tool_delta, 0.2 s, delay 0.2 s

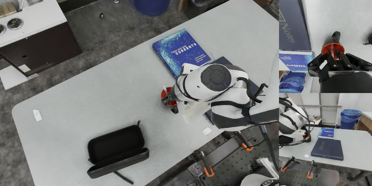R 134 691 275, -16 96 24, -83 0 -56, 23. Camera 768, 0 92 39, 100 0 0

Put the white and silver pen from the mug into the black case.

R498502520500500501499
